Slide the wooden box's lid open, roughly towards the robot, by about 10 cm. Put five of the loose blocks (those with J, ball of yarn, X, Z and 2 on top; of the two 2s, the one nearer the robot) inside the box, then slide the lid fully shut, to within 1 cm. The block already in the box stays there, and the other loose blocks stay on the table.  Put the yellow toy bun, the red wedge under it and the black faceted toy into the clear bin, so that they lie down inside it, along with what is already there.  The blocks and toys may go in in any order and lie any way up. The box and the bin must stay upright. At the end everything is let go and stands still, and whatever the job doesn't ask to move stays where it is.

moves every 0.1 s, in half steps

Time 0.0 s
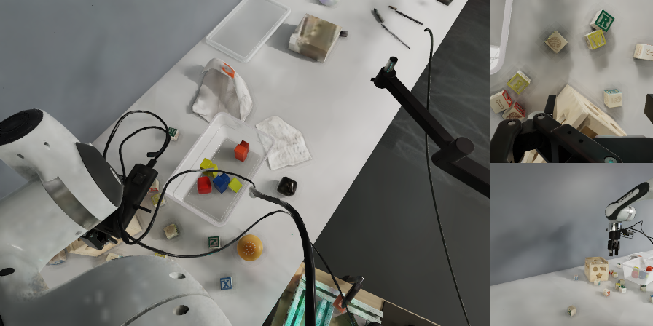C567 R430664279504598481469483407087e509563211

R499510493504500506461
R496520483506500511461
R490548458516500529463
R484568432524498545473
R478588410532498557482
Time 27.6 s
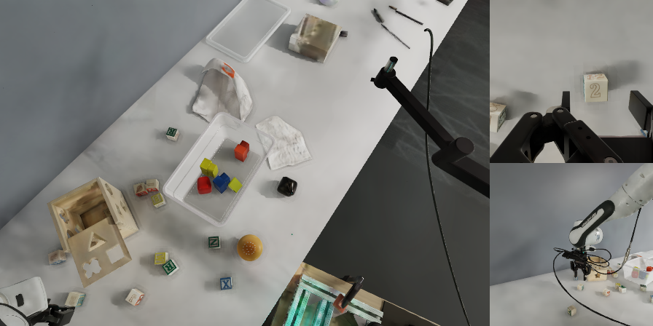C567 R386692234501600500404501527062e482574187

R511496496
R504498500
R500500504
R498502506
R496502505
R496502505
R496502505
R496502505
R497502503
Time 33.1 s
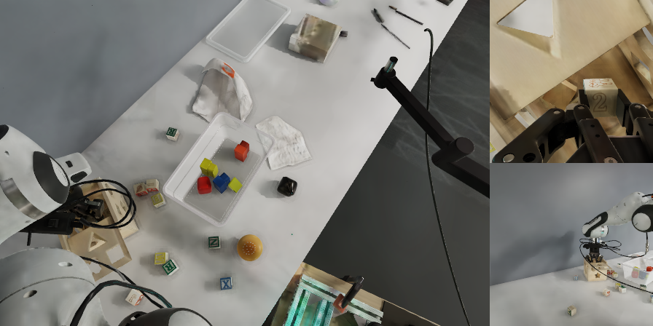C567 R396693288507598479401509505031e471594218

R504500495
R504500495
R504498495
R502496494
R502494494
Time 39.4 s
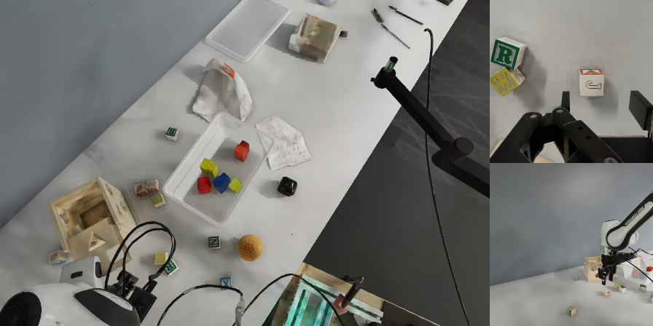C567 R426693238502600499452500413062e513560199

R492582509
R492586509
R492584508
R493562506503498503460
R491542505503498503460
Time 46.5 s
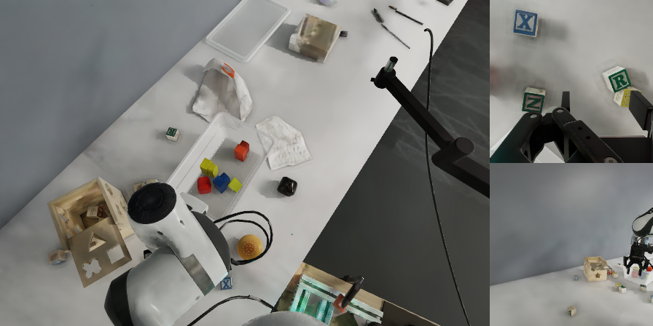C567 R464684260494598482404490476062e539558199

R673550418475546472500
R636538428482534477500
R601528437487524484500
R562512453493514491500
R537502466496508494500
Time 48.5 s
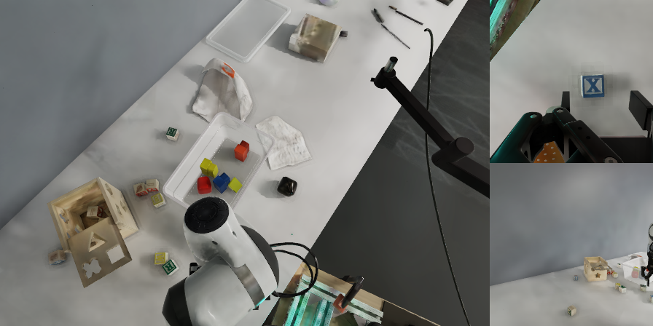C567 R486691249502596472400500494062e550559194

R500502504
R500502504
R498522504501498498500
R495542502501496498500
R494566499500494500500
R493582495500492500500
R496582489499494502500
R497576488
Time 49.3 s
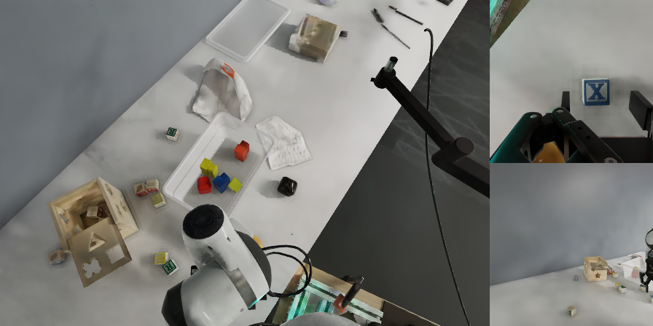C567 R486700248504596472400502492062e542558199

R497554492500496504460
R497536497500496504460
R496520500499498506460
R496512500499498506460
R495508502501498507460
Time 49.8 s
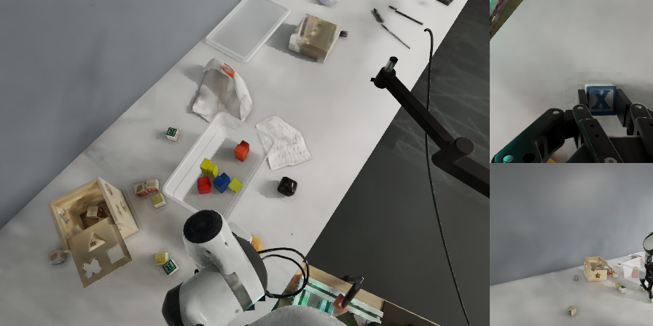C567 R486705247506596472400504492031e537558201

R493506501501498507468
R494490504501498507471
R493474506501498507471
R477434518507500505471
R462394534512502503490
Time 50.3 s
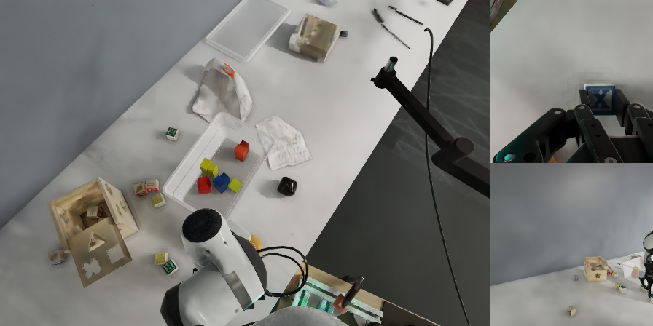C567 R484703248505596473400503491029e538558200

R428372550520506500490
R401364562523510497490
R381374569525512493490
R371390571524512491490
R364406574521510487490
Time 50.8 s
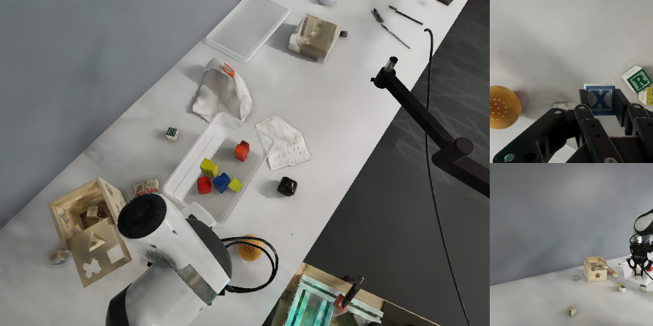C567 R464679259502599487400502497029e539557197

R356420575519510486490
R349434577517508486490
R342442578514508487490
R336450577510508487490
R330456577508510486490
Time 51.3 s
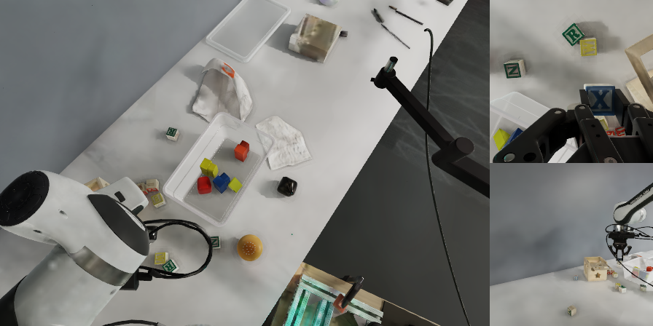C567 R437665272506600499400506502029e521559202

R323468576506510487490
R317480576505510489490
R321516575502510490490
R328546576502510490490
R365584566499508491490
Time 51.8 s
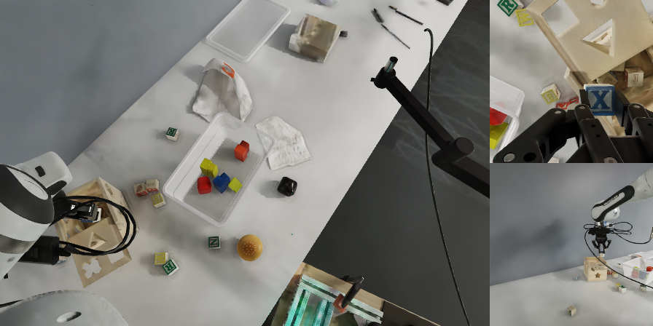C567 R407662285509599505401509507029e494569210

R398608554499508491490
R440610539499508493490
R466598529497508497490
R481580520496506500490
R489568515497506503490
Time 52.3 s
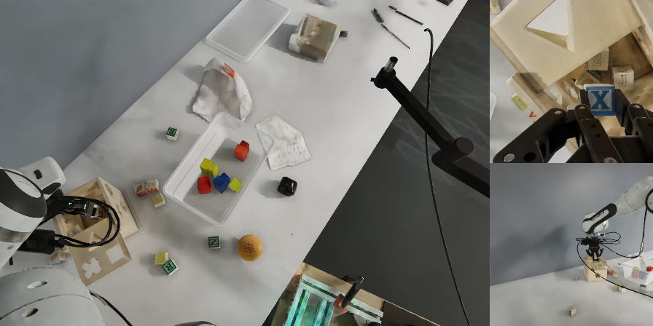C567 R398680290515599506402514510029e479582215

R493564510497506503490
R497566507496504505490
R498566504496504505490
R501564503496504505490
R501548498496504505490
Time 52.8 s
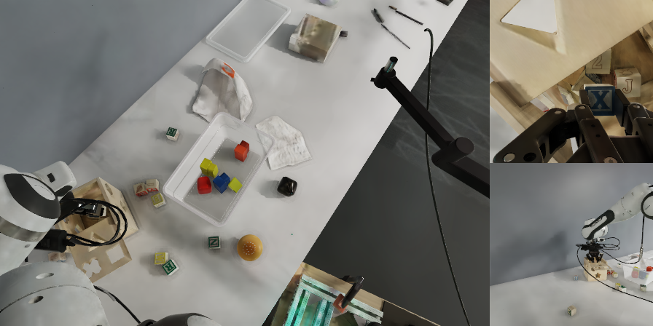C567 R398689292516599507402515511029e477586217

R499532497496504505490
R498520495495504507490
R498514495495502507490
R501514494493502506490
R501514494494502504490
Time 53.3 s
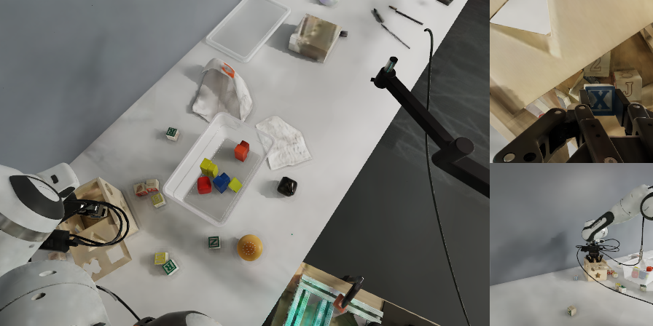C567 R398692292515599506402514511029e476586217

R502512494494502504490
R502506496
hold
hold
hold
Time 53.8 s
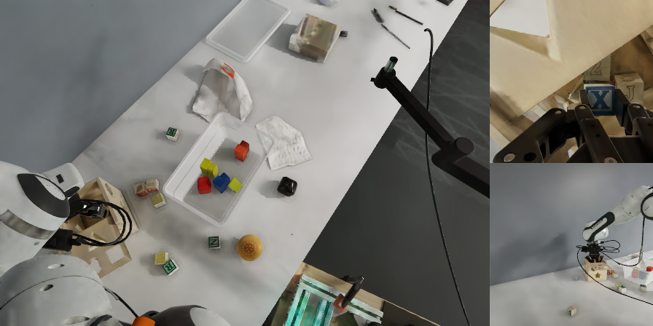C567 R398693292513599504402513512029e477587218

hold
hold
R502496501
R502496501
R502496501
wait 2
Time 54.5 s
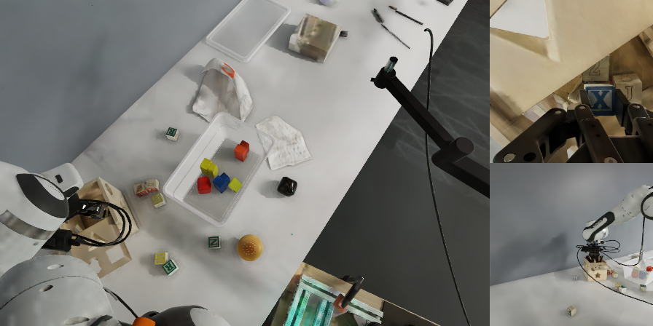C567 R397693292513599504401512512029e477586218

hold
hold
hold
R503500499501500498514
R503500499501500498510
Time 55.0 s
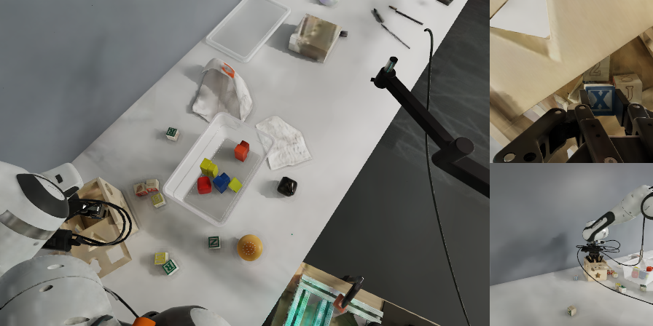C567 R398693292513599504401513511032e477586218

R503498499500500500510
hold
R500484500
R496468498
R494442498
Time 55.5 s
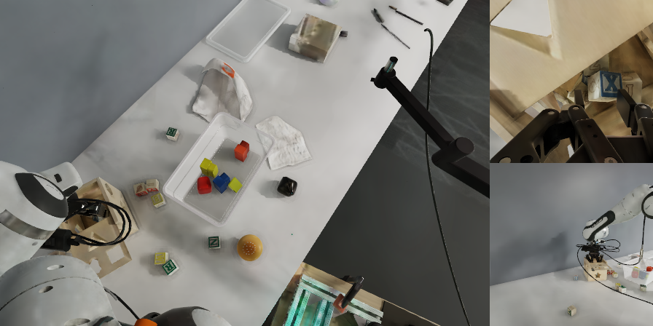C567 R397691292512599504401512511039e478585218

R492422494
R488402488501506498524
R484392482502512501524
R486396442504520502521
R487406403504528502512
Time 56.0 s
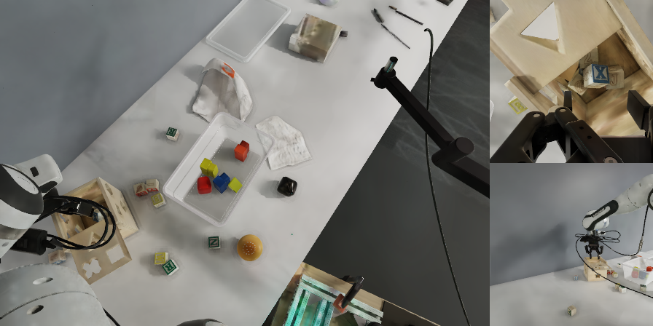C567 R395673288510599503402509516060e482580214

R495440361504530502500
R503472331504530502500
R514506321504528502500
R518526323507526503500
R518542327507524505500
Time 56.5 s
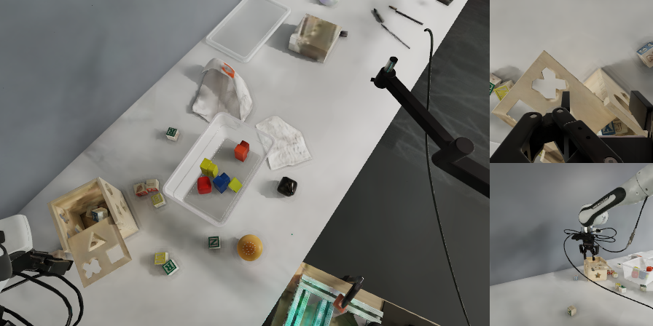C567 R393669256508600501405507530062e490570203

R515548330507522505500
R511550333506520507500
R505550337506518507500
R500550339506518507500
R497550340506518507500
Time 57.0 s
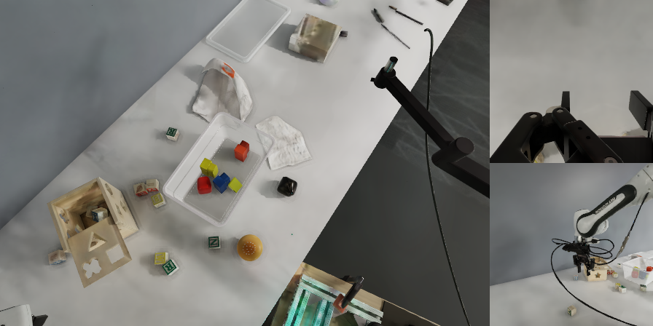C567 R394680222506600500408505539062e496565195

R492548342504518506500
R488548342503518508500
R484544349503520508500
R485542354501520509500
R485532389501518507500
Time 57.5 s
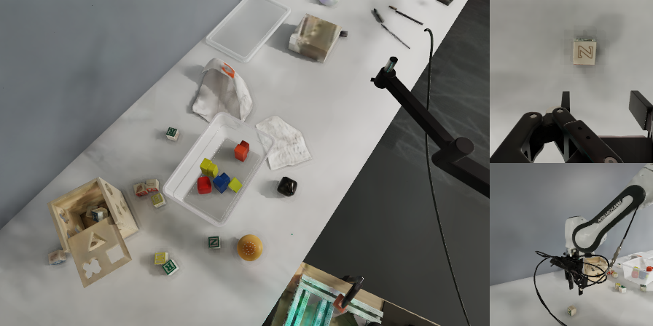C567 R394689192503600500411503546062e497565189

R485526419500516504500
R483516460500512504500
R479512484500510504500
R477508497501508503500
R479508498501508503500
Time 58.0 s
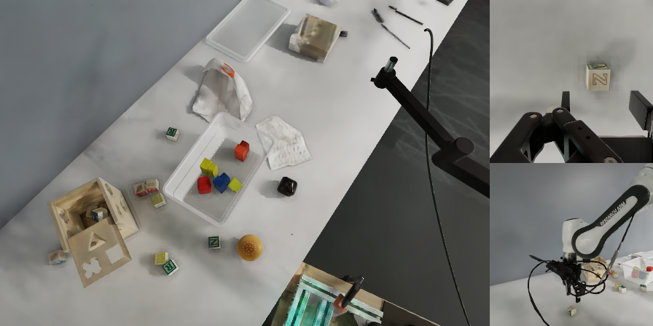C567 R395690184502600499412502548062e497565188

R479508498501508503500
R479508498501508503500
R481506498
R484506497
R486502498
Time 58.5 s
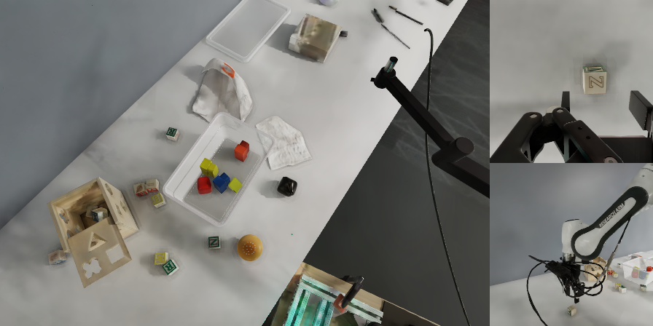C567 R393691185501600499414501551062e496565187

R488500497
R493498497
hold
hold
R504498500
